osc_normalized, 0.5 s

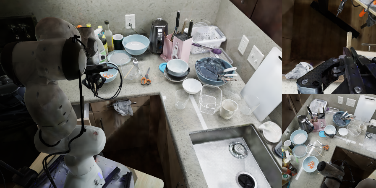R 360 117 189, -34 -19 -92, -56 83 3, 5. Camera -285 -382 1015, 64 24 -73, 35 -94 0

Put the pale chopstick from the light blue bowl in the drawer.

[-0.330, 0.129, -0.125, -0.018, 0.033, -0.059, 0.99]
